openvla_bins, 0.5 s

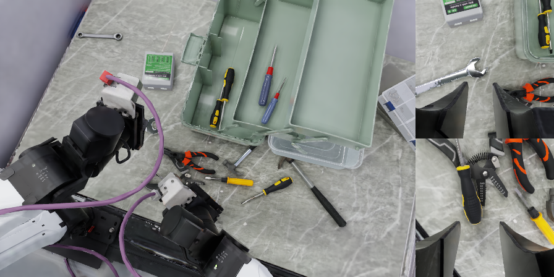R -28 164 672, -29 -32 90, 72 -69 -1, 46. L -158 -43 606, 26 -58 77, 95 30 -9, 29. Camera 763, 1 -21 -98

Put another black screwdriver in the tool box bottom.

128 128 129 128 128 128 134 128 128 128 128 126 128 86
